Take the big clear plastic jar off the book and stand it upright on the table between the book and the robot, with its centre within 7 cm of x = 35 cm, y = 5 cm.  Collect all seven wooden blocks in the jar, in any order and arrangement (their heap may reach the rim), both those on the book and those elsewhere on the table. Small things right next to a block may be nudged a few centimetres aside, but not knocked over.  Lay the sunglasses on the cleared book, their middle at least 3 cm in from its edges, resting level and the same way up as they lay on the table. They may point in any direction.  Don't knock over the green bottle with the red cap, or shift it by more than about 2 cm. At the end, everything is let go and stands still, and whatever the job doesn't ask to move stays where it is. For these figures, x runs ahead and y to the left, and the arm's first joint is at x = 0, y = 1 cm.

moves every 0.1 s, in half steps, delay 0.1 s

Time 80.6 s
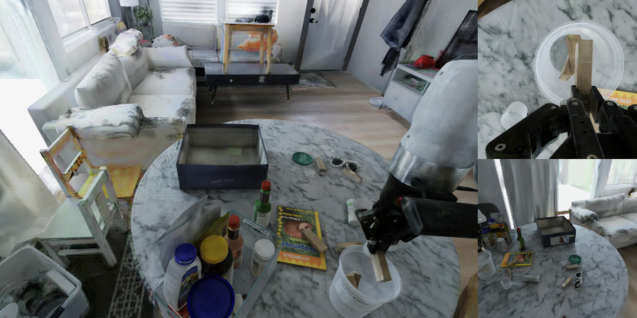C537 R573601313499600491400500503014e647476246

hold
hold
R508530498
R515558492
R515556492
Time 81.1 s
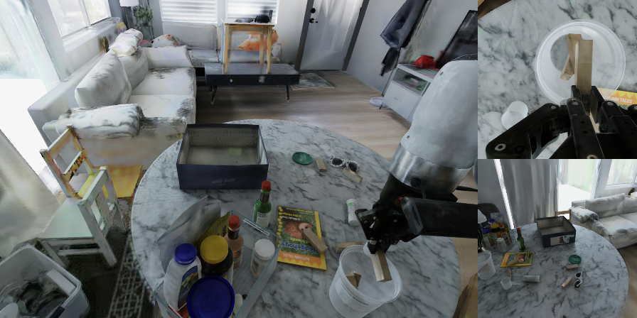C537 R573602313500600491400500503014e647476246

R513574493
R507584494
R503588497
R501576498
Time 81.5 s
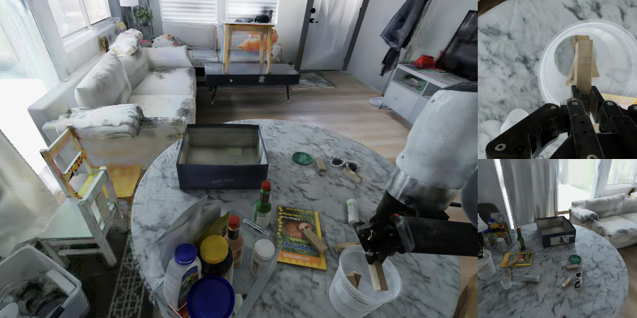C537 R575611313500600492400500503014e643476250

R500558498
R498536499499498502514
R498522500500498502509
R500512498500498502509
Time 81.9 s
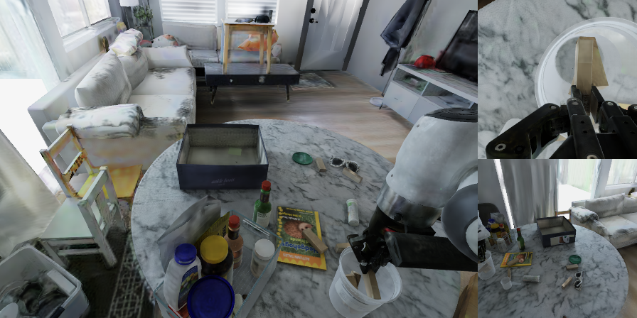C537 R575619312500600491400501504017e638476256

R500506498
R501468498
R501430498
R487408532496486501532
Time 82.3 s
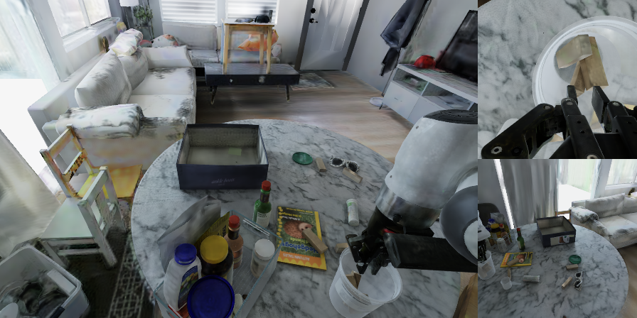C537 R575619313500600492400500503023e638476256

R474394562494474499532
R469434582494466499530
R468482588491464498521
R471526583488464495512
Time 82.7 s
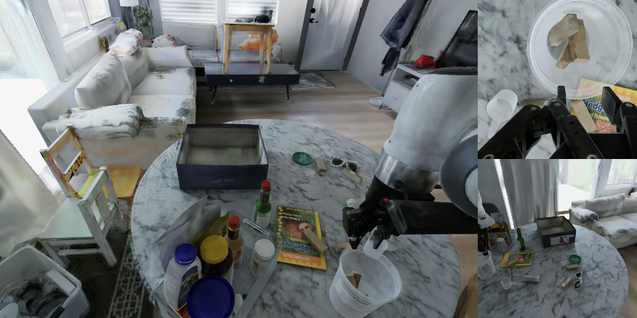C537 R571606321499600493400498492047e640476254

R470556578488464493500
R467568576487464491500
R465576575488464493500
R464580573488464495500
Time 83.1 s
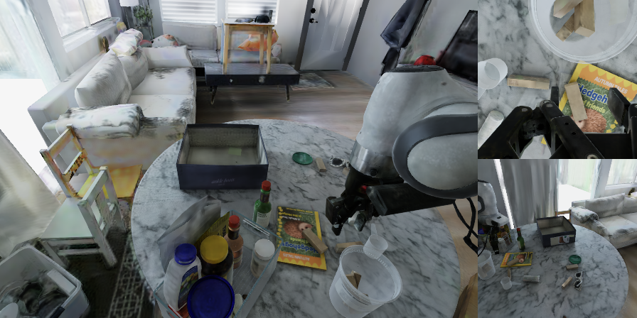C537 R567611331502599490403500475055e632478266

R467578568491466496500
R474560554493474498500
R479554547495478497500
R480548538496480499500
